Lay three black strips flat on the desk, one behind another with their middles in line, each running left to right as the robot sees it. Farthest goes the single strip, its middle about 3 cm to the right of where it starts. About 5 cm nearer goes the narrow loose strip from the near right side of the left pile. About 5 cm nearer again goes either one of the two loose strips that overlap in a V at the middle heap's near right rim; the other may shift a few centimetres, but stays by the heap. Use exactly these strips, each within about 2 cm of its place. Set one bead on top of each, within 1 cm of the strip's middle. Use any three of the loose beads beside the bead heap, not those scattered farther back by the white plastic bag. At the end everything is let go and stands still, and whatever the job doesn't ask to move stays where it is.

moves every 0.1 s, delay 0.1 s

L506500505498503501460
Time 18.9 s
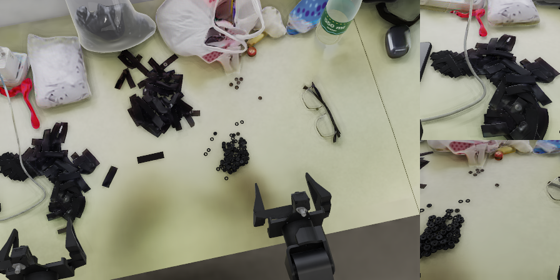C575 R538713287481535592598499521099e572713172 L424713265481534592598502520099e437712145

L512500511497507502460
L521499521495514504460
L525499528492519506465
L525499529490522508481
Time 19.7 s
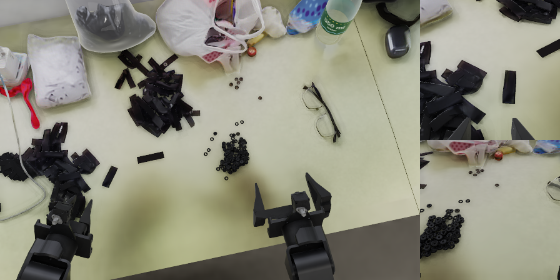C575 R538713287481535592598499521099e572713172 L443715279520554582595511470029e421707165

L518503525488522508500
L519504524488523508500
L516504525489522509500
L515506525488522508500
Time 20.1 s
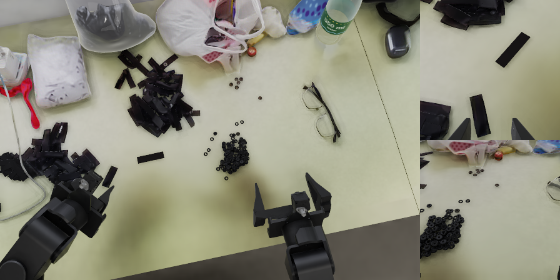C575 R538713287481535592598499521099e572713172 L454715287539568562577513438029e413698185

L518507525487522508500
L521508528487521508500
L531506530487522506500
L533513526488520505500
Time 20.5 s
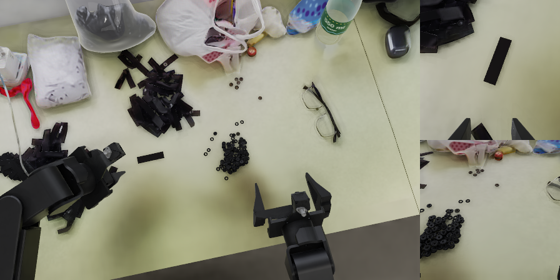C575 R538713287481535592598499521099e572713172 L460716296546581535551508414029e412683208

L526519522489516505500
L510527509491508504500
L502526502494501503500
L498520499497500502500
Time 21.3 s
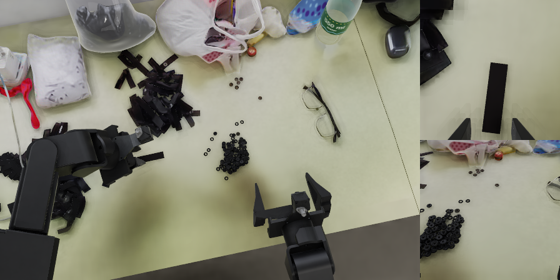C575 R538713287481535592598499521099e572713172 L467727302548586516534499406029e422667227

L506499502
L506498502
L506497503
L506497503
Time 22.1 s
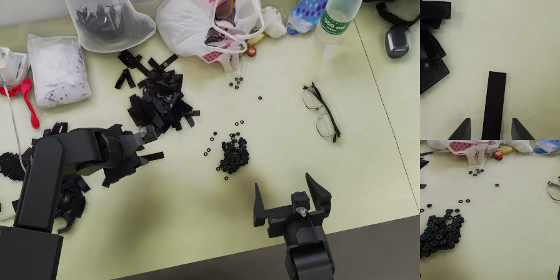C575 R538713287481535592598499521099e572713172 L469727303548586516533499406029e423666228

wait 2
L500503499
L501506498
L501507497
L501509497
L501512496
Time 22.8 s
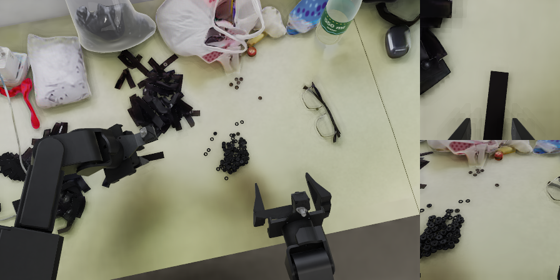C575 R538713287481535592598499521099e572713172 L469728303547586517533500406029e423666228

L501510496
L502505497
L502503497
L502503498
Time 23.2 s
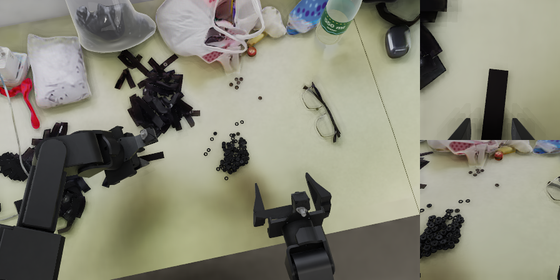C575 R538713287481535592598499521099e572713172 L469730303547587516533500406029e424666229

L502503498
L502503498
L501503498
L500502498
L500502499
hold
hold
L500502499
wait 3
L500508500
L500509499
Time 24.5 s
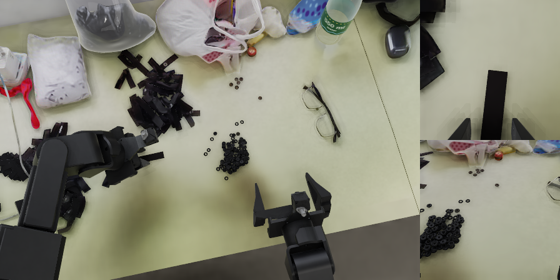C575 R538713287481535592598499521099e572713172 L469731303548586517533500405029e424666229

L499507498
L500506498
L500505498
L500504498
L500503498
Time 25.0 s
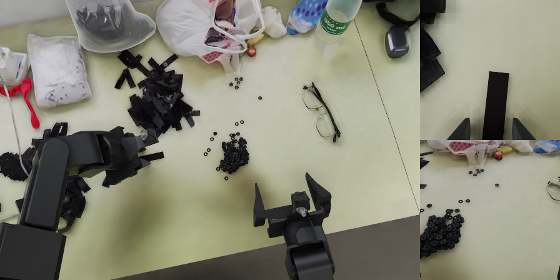C575 R538713287481535592598499521099e572713172 L469731303548586517532500405030e425665229

L500502498
L500501498499500500495
L500501498500500500495
L499501499500500500495
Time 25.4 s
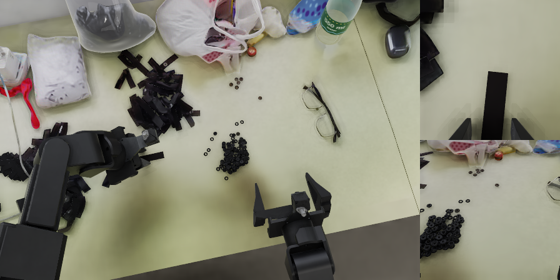C575 R538713287481535592598499521099e572713172 L469731303547587516532500405027e425665229

L499502500500500500495
L498502499500500500495
L499501499500500500495
L499501500500499500495
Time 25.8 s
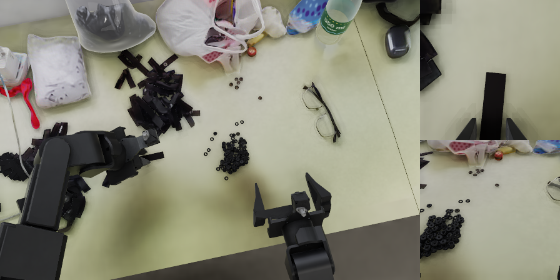C575 R538713287481535592598499521099e572713172 L470731302548586516531500405020e425665229

L498501500500499500495
L498501500500499500495
L499501500500499499495
L499501500500499500495
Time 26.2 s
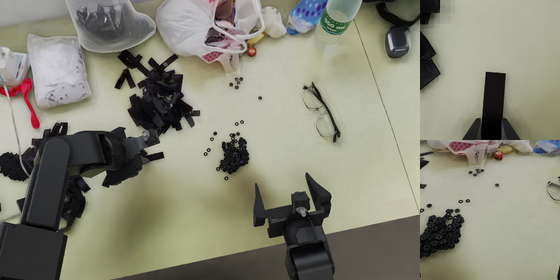C575 R538713287481535592598499521099e572713172 L469731302547587516532500405014e425665229

L499501500
L499502499
L499502499500500499508
L499502499
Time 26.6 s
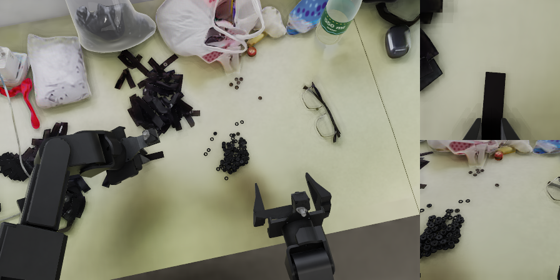C575 R538713287481535592598499521099e572713172 L470731303548586516532500405014e425665229

L497503499
L497505499
L500500500
L500500500500500500500
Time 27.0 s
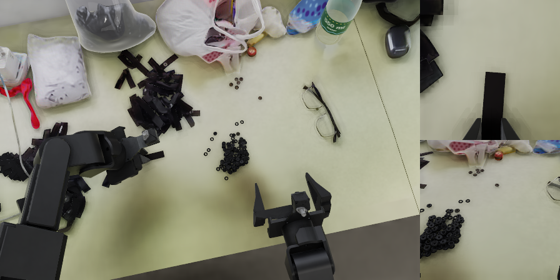C575 R538713287481535592598499521099e572713172 L470731303548586516532500405014e425665229

hold
hold
hold
hold
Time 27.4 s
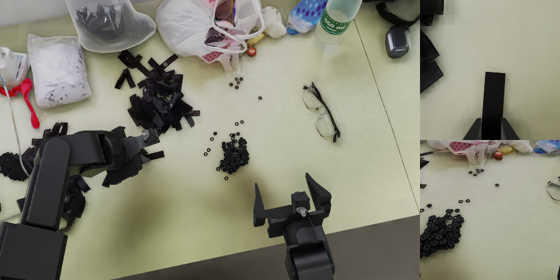C575 R538713287481535592598499521099e572713172 L470731303548586516532500405014e425665229

hold
hold
L500493500
L500486500
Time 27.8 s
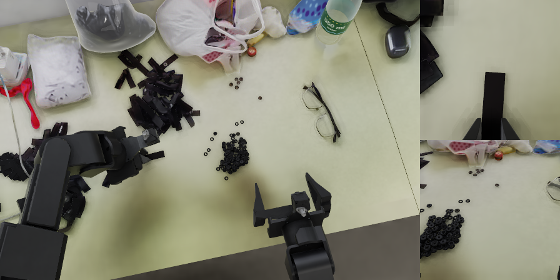C575 R538713287481535592598499521099e572713172 L470731303548586516532500405014e425665229

L510485503
L515486506
L517488507501500499500
L520489506
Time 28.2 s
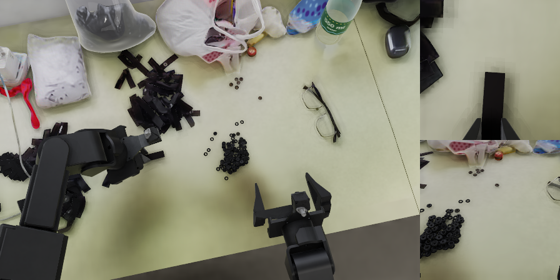C575 R538713287481535592598499521099e572713172 L470729302546588515533499405014e425666229

L521492506502501497500
L514495506502500498500
L507499505
L507502504
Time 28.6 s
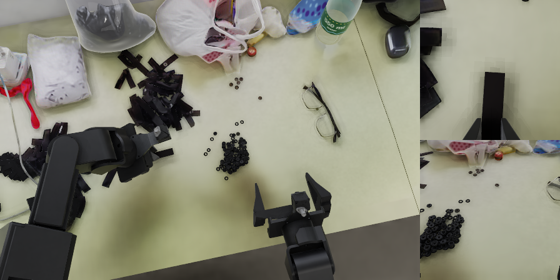C575 R538713287481535592598499521099e572713172 L475729303547587516532500405014e428666230

L508503503
L507502503
L505499503
L505499503
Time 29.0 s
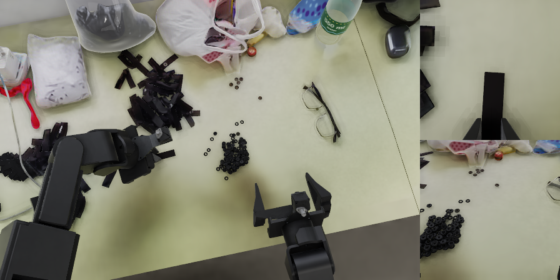C575 R538713287481535592598499521099e572713172 L476731303548586516532500405014e429666230

L505497503
L504498503
L505497504
L504497504
L504497503
L504498503
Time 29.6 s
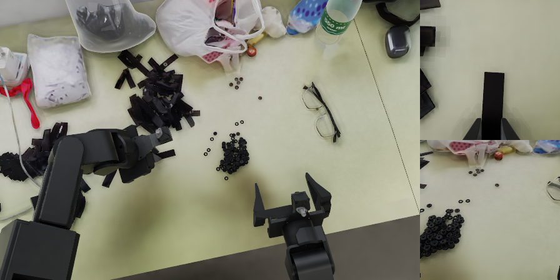C575 R538713287481535592598499521099e572713172 L476731303548586516532499405014e429666231

L505497504
L505497504500500500514
L504497503500500500514
L505498501500501500509
L506497501
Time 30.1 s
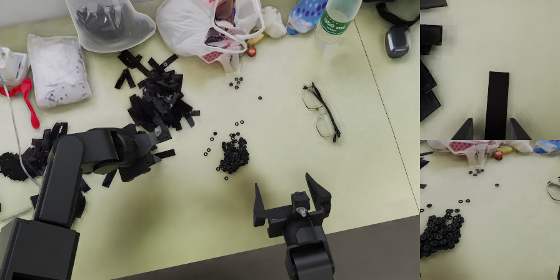C575 R538713287481535592598499521099e572713172 L475731304548586517533500406026e429665231

L505497501
L505497501
L505490501500499500500
L504484501499498501500
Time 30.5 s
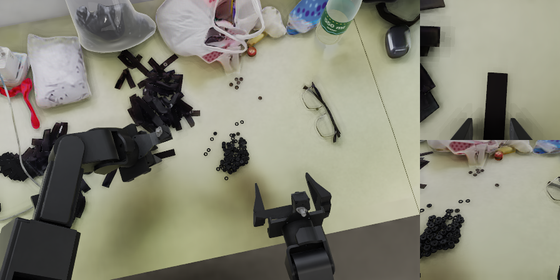C575 R538713287481535592598499521099e572713172 L475731304546587515533499406027e429666231

L496476499498490502500
L485474495495482506500
L480482490495480506500
L470489490495478507500
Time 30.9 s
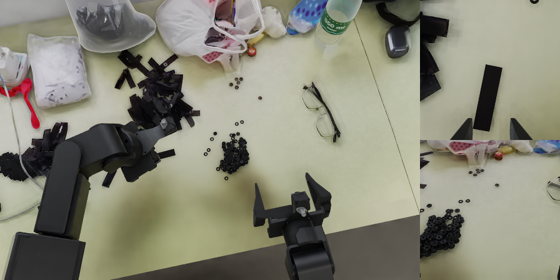C575 R538713287481535592598499521099e572713172 L474725301534593513548494413027e429674226

L466491491495477508500
L466493490495477509500
L467494489494477509500e485507487
L466495489493478509500e462482498
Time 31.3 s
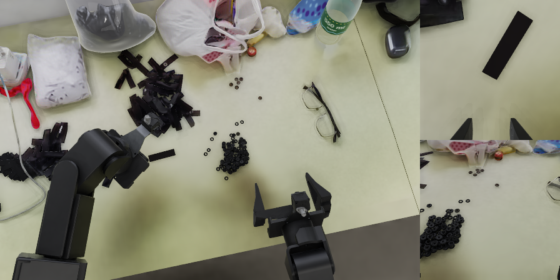C575 R538713287481535592598499521099e572713172 L465724297518598509575493434027e428681219

L461498488494481511500
L450498491495483517500
L467494496498488509500e470468507
L477497500500495508500e482478505
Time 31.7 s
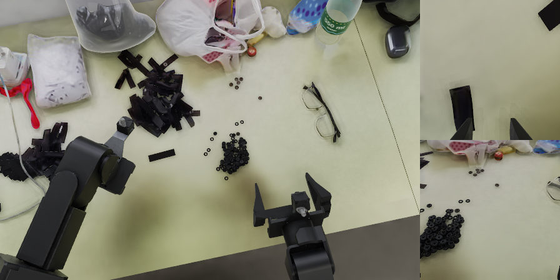C575 R538713287481535592598499521099e572713172 L454727290505600499591495459027e417675219

L487501500501498503500
L490502501
L488502502
L488502501e489485503
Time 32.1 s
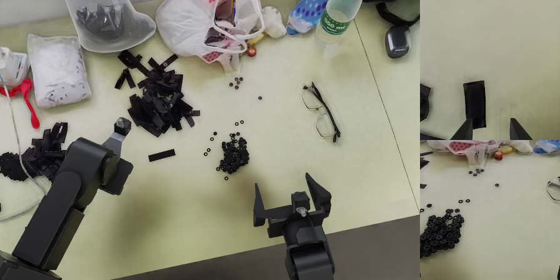C575 R538713287481535592598499521099e572713172 L453728290501600500592499461027e415670221

L488502500e489485503
L480496503501498504500
L482493506501497501500
L484493505501497501500
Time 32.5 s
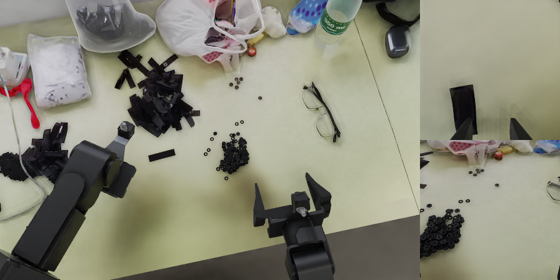C575 R538713287481535592598499521099e572713172 L454730289501600498592498460027e414668222

L484493505502497501500
L489495503
L495497501
L501497501
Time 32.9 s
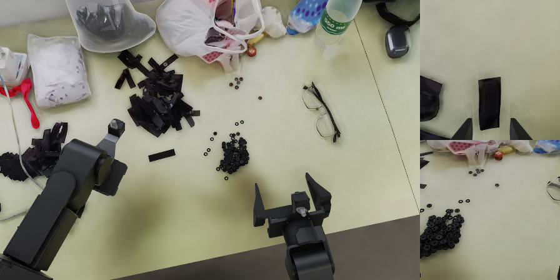C575 R538713287481535592598499521099e572713172 L449729290500600499593500462027e412667222

L502498501
L502498501
L502498501
L502498501
L502499501
hold
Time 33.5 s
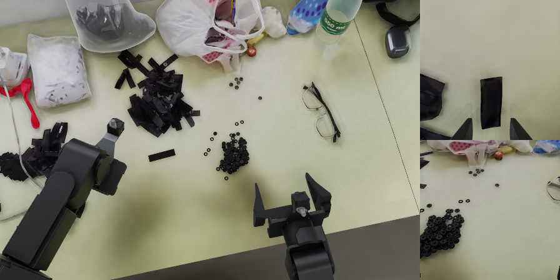C575 R538713287481535592598499521099e572713172 L449729290500600500593500463027e412667222

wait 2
L501503499500498500500
L500506499500496500500
L501508497
L501510496e500493504
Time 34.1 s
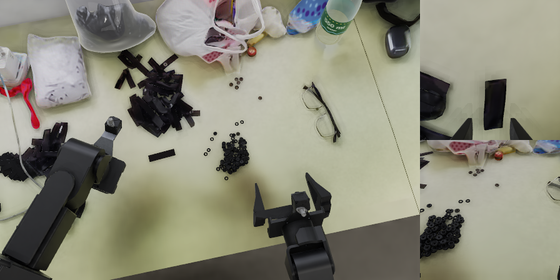C575 R538713287481535592598499521099e572713172 L449728291500600501594500465027e412667222

L501509497e499492505
L494506496498502504500
L492501500
L493502500
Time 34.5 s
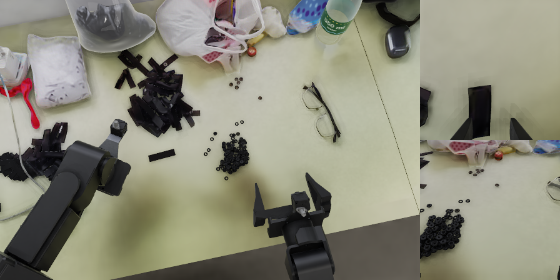C575 R538713287481535592598499521099e572713172 L452730290502600500594498465027e412665223

L493504499
L493504498
L493504498
L494503499
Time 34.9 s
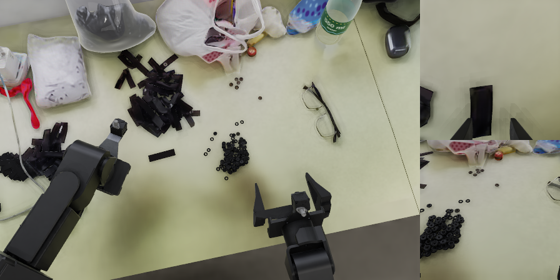C575 R538713287481535592598499521099e572713172 L451730290501600500593499464027e412665223

L495502499
L498502500
hold
hold
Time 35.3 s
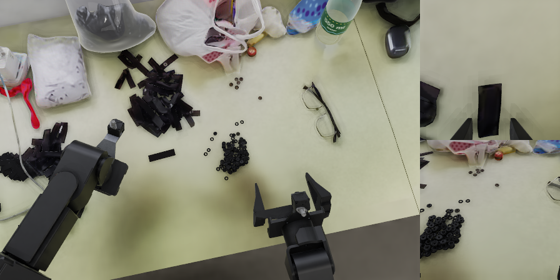C575 R538713287481535592598499521099e572713172 L450731290500600500594500465027e412665223

hold
hold
L501501500
L501501500
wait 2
L501507500
L501509500
L502509498
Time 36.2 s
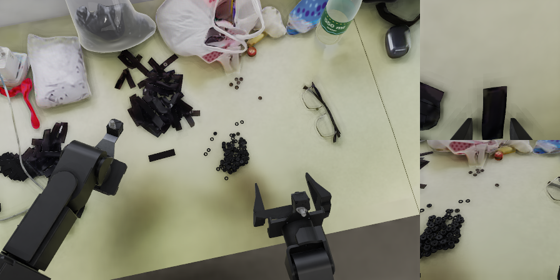C575 R538713287481535592598499521099e572713172 L449731291500600500594500465027e412665223

L503505498
L503504498
L503503499
L503503498
L503503498
L504503498500500499495
L504502499500500499495
L504502498499500499495
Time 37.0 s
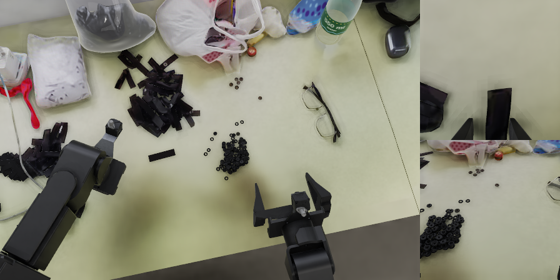C575 R538713287481535592598499521099e572713172 L449732291500600501594500465024e412665223

L503502498499500500495
L503502499500500499495
L504502499500500499495
L503502498499500500495
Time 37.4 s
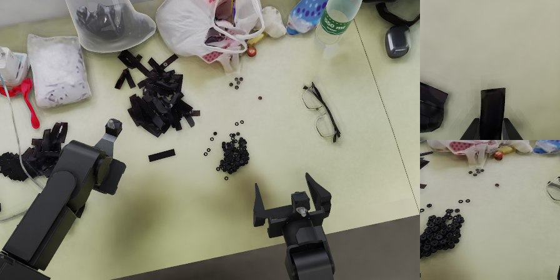C575 R538713287481535592598499521099e572713172 L448732291500600501594500466017e412665223

L503502498499500500495
L503502499500500499495
L503502499500500499495
L503502498499500500495
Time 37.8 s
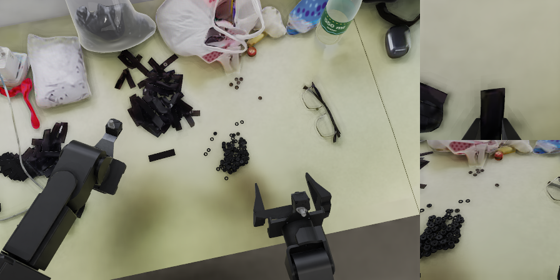C575 R538713287481535592598499521099e572713172 L449732291500600500594500466015e412665223

L502502498499500500508
L503503498
L503503499
L502503498
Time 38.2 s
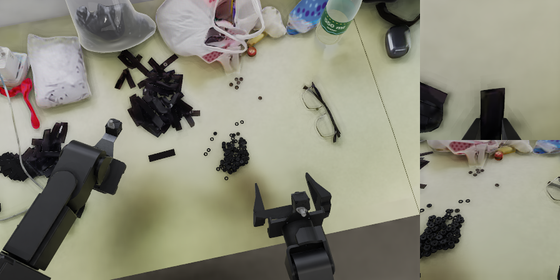C575 R538713287481535592598499521099e572713172 L449732291500600500594500466015e412665223

L500500500
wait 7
L500491500
L500483500
L508476503502508500500
L515470505503516499500e495474511
L517474507503519500500e498470515
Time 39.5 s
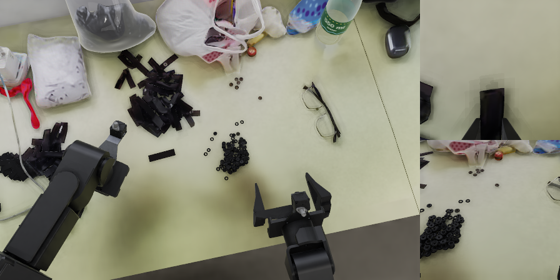C575 R538713287481535592598499521099e572713172 L452730288502600497592497460015e412664223

L511477513505521504500
L512484511504519502500
L517490508502519501500
L517489509502519501500e513476517
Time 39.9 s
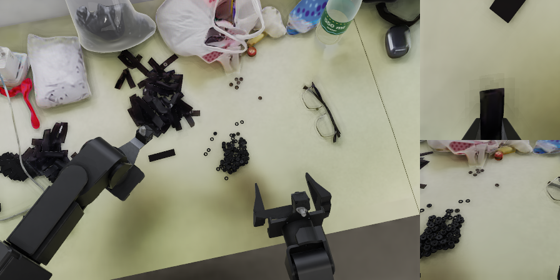C575 R538713287481535592598499521099e572713172 L460727288501600498576498435015e414658228

L514486512503519501500e513472518
L509485513504520503500
L511488512503518502500
L514491509502518502500
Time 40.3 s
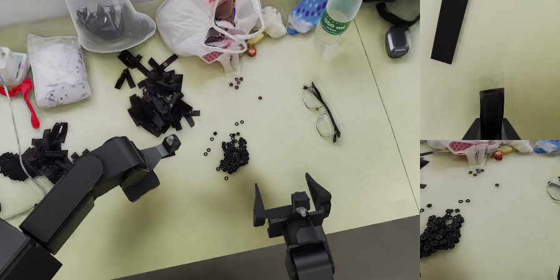C575 R538713287481535592598499521099e572713172 L468726289502600498554497416015e420653233

L515489511503519502500
L514489513503517502500e523479515
L512491513503514502500e522481513
L508492513503511503500
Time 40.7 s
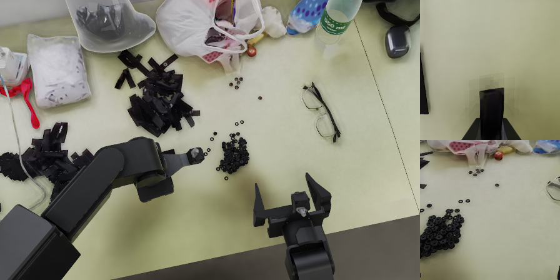C575 R538713287481535592598499521099e572713172 L477727289503600497530497405015e428650237

L502496512503506503500
L497498511503502502500
L494498510503500502500
L494498508
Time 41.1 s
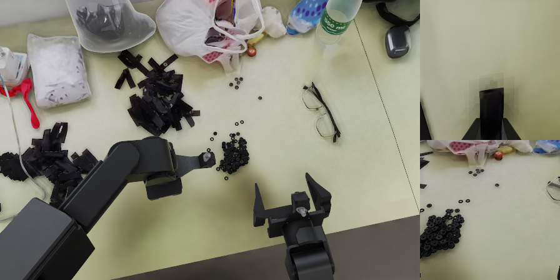C575 R538713287481535592598499521099e572713172 L480729290502600498522498402015e434649239

L497499507
L499499507
L497501506
L495501504
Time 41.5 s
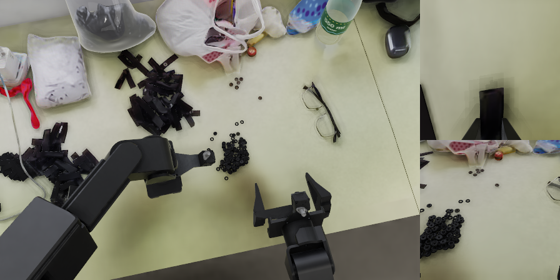C575 R538713287481535592598499521099e572713172 L480730291501600500522500402015e435649239

L495499503
L496498503
L496497503
L496497503
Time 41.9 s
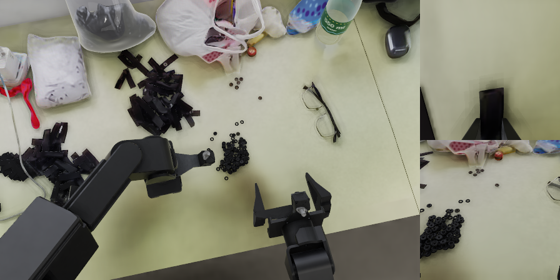C575 R538713287481535592598499521099e572713172 L480731291500600500522500402015e436649239

L496497503
L497496503
L498496503
L498497503
L498498502
L498498502
L498498502
L499498502
L498498502
L498498502
L499498502
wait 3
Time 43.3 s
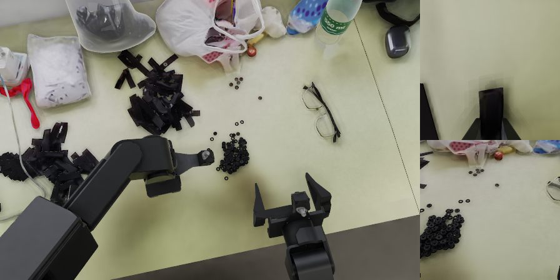C575 R538713287481535592598499521099e572713172 L480731292500600500522500402015e436649240

hold
L499500500500501500514
L499500500500501500511
L499500501500500500506
hold
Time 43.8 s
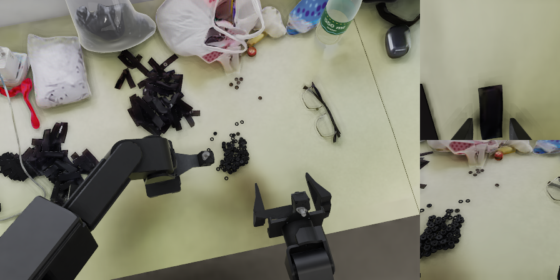C575 R538713287481535592598499521099e572713172 L479731292500600500521500402026e436649240

hold
hold
L501491499
L501483499
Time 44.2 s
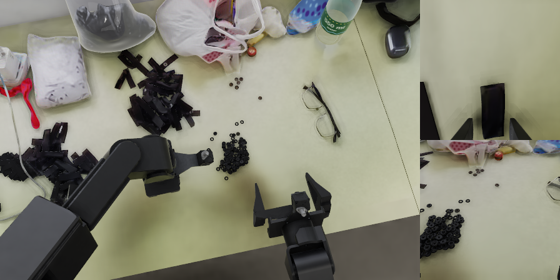C575 R538713287481535592598499521099e572713172 L479731292499600500521500402026e435648239

R494500505498499499460 L497469496501498497500
R489501509496499499460 L487461493502495495500
R477498520494497497460 L464469482504493492500
R468498526491495497463 L450481473504491490500
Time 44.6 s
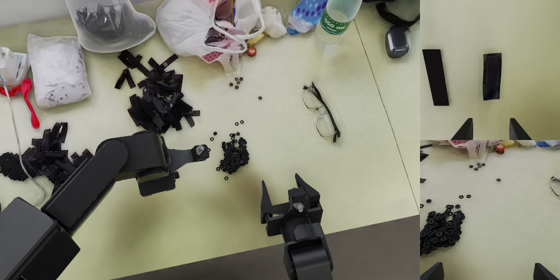C575 R537714289481541589598497521056e571713176 L475720291501600502527502404026e425645236

R456499534486492496479 L443490463504489489500
R452501537481491494493 L446496460503487488500
R450499540480491493500 L452500455503489488500
R450500539479490493500 L453498457503488488500
